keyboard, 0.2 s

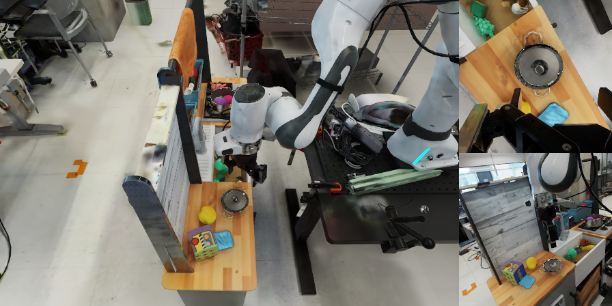R 53 722 498, 1 100 -1, 84 -1 -54, 89. Camera 895, 1 77 64, 100 -1 0

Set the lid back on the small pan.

-
